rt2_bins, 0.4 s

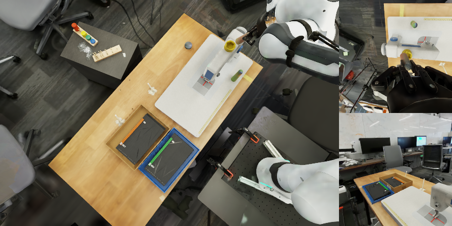R 499 -326 336, 27 -13 -95, -5 99 -15, 25. Camera 454 226 1007, 12 -14 -98, -76 -65 0

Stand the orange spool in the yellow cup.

0 141 135 125 124 123 128 255
